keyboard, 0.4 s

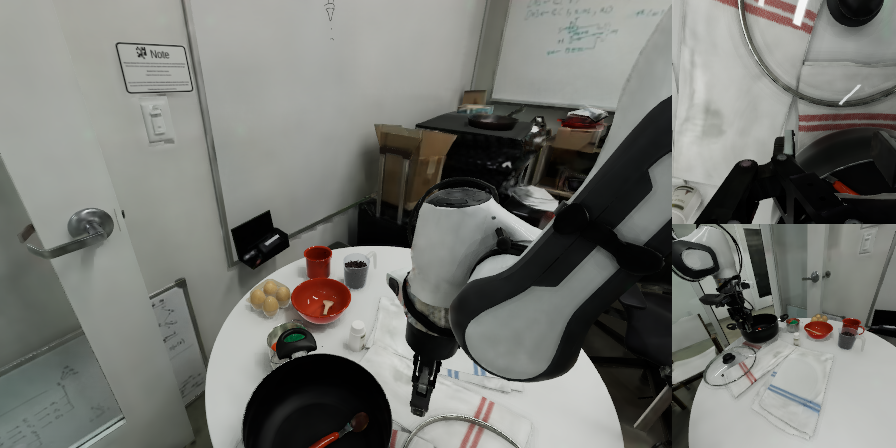R 141 479 338, 1 100 -1, -37 -1 -93, 60. Camera 631, 0 46 89, 100 -1 0

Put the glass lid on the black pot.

> d34 s30 q4 z6
